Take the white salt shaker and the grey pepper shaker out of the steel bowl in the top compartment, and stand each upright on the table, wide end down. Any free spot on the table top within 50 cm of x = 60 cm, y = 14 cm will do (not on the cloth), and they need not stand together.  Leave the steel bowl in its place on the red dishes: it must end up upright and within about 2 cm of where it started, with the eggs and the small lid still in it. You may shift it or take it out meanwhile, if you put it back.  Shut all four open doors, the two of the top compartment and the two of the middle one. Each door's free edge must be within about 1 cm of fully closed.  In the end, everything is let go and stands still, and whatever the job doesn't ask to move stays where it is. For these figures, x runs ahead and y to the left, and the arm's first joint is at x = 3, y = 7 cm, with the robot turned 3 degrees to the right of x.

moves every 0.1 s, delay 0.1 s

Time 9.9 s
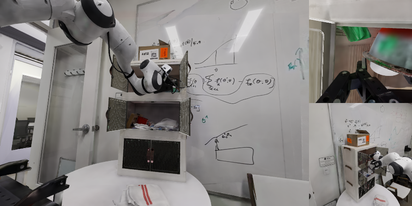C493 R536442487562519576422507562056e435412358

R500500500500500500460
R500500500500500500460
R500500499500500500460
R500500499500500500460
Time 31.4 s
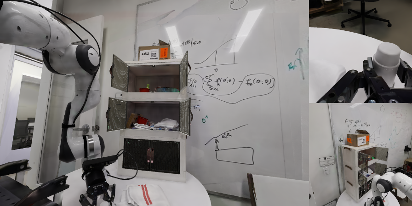C493 R458584367557544431423501436039e412441376

R492525497492503496490
R492518496494503498490
R492512495495503499490
R491509494495503500490
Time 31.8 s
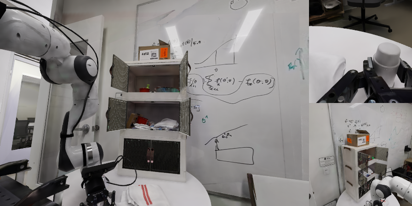C493 R459590368559538429423502437039e410452377

R490507493495503500490
R489507492495503500490
R490508494495502501534
R492507496497501501534
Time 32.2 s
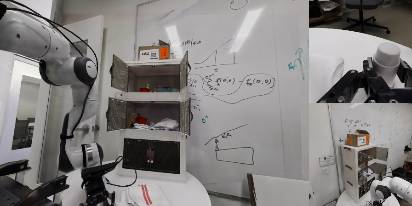C493 R458590367559536428422503438039e409453377

R495505499498500501534
R498502501499500501526
R500499501500500501516
R501498501500500501507
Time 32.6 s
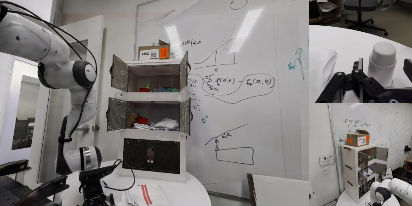C493 R456593366558534426421500438069e408457377

R501497500
R501497499
R501498499
R501498499
R501498499
R500498499
R500498500
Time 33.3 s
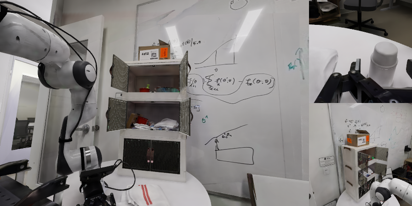C493 R457593366558534426421500438072e409457377

R499498500
R499498500
R499498499
R499498499
hold
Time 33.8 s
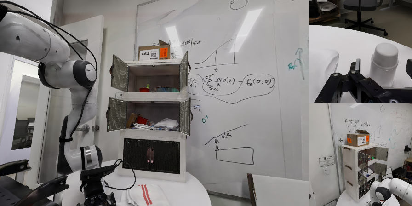C493 R457592366558534426421500438072e409456377

hold
hold
hold
hold
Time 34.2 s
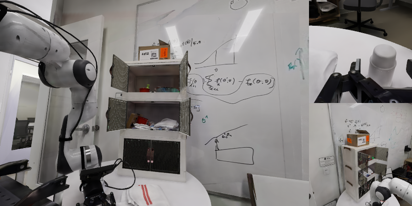C493 R456592366558534426421499438072e409456377

R501502501
R501502501
R501502501
R501502501
R501502501
R501502501
R501502501
R501502501
R499485503504500502500
R497468505506500504500
R492441508513502508484
R488417510518504511484
R485409509524509514486
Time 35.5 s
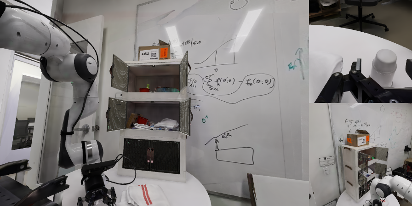C493 R456589368557539428422500438071e410449377

R484409505528512515500
R483415500531515516500
R482422496531516517500
R479427495531517517500
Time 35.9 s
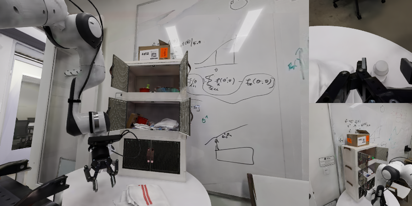C493 R454564375542567439416504446056e417412365

R478430497530517517500
R479430501530516517500
R480430505531516516500
R489427514530518512500
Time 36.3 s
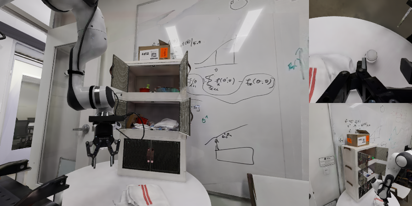C493 R450546377520589459407503463056e421388344

R497424522530520508500
R507421534528523503500
R512421542527524500500
R516421547526526498500
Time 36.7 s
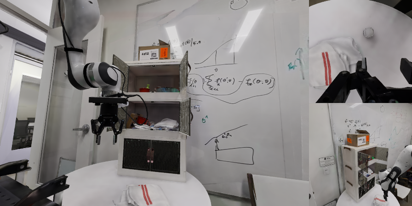C493 R451525385506599484401504486056e414375324

R517423550525526498500
R518424551525528498500
R519425552524529498500
R520425555524530498500
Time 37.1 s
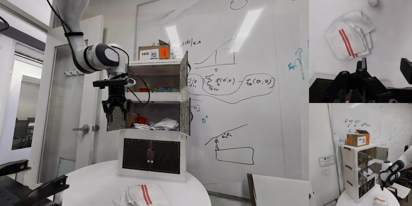C493 R457503398509599508401508514056e406370312

R520425557525530498500
R524425559526526498500
R528426560527523497500
R536429561527516494500
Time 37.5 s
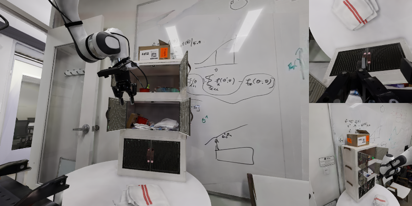C493 R464484412518595526408506539056e401368306

R542433562527510491500
R546436563526506489500
R550440564526503488500
R553443567526502488500
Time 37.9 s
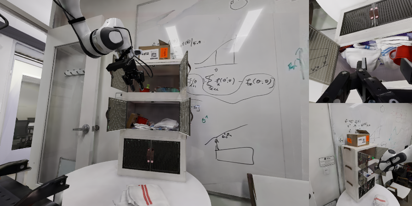C493 R476459429534579551415502552056e401369306

R555445569526501487500
R558447570525501486500
R559447572525500486500
R553456577525495489500
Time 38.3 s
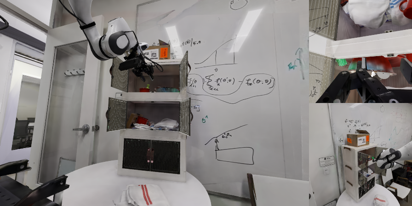C493 R490440445545556569416501554056e408371314

R549465582525491493500
R541481586524484500500
R536491589523478505500
R531495583522478508500
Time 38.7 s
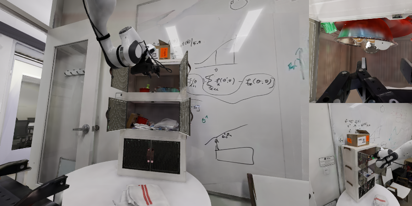C493 R498431465541538583410501543056e427379322

R535494574522480509500
R537495558518486509500
R536498547514490508500
R532503532509495506500
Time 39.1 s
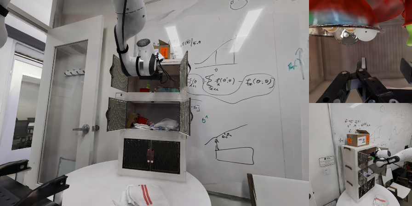C493 R500429483519524595403492522056e456400323

R525507522505498505500
R519510514502500503500
R514511510
R512511509
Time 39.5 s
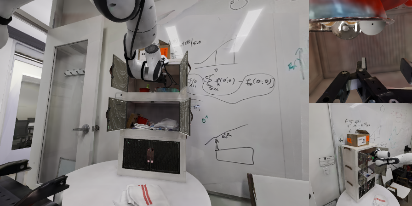C493 R504427487515517597402487517056e465414324

R511512508497501501500
R510511507
R508509505
R505506502
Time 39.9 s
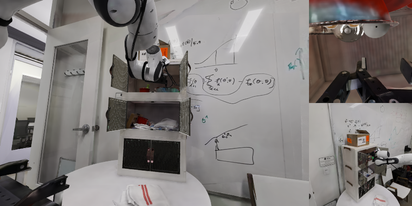C493 R506429489515519597402486517056e465416326

R503504501
hold
hold
hold
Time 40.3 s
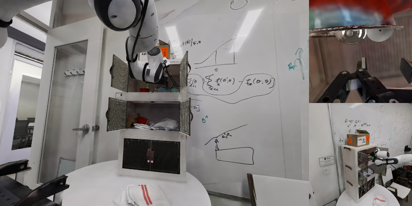C493 R507430490515519597403486518056e466418326

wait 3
R499499498
R499499498
R499499498
R499499498
R499499499
R498499499
R498500499
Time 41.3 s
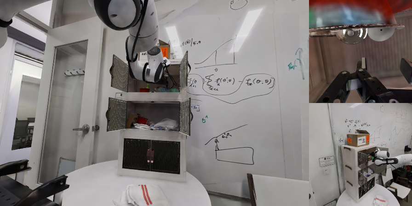C493 R507430490515519597403487518056e466417327

R498501499
R498502499
R499501499
hold
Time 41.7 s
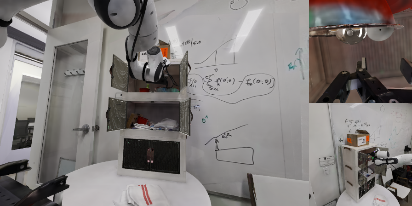C493 R507430490515520597403487518056e465417327

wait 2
R501504502
R501509504
R502515508
R502519512
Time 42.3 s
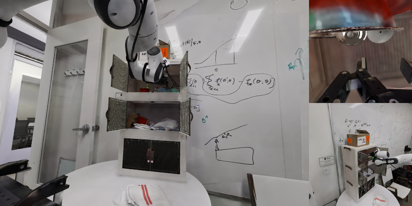C493 R507431490515520597403487518056e465417327

R502521516
R503522520
R505519522504500501500
R507517524504500500500
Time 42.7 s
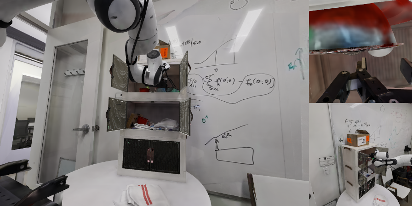C493 R506437491515523596403487518056e465419329

R508514522504500500500
R509512520504500500500
R508509516503500499500
R507507512
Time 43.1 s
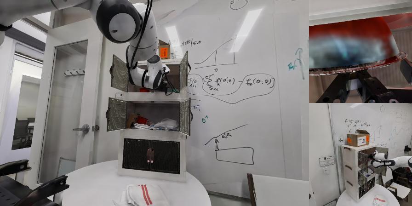C493 R507440495515521597403486518056e465423332

R506505509
R506504508
R505504507
R505505507
